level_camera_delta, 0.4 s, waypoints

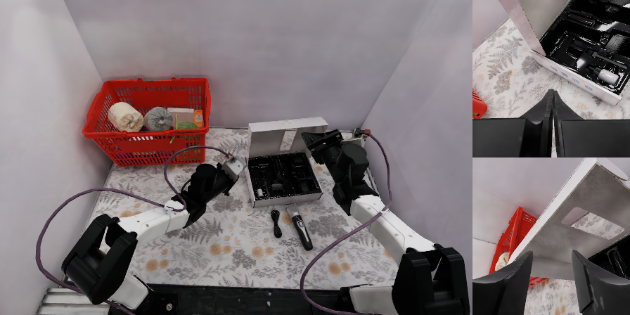R 251 581 536, -15 7 99, 54 84 2, 46. L 11 697 469, 63 27 73, 70 23 -68, 0. Camera 858, 2 79 62, 100 -2 0

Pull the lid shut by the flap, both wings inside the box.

R459486511467512560501 L506547468467535499500
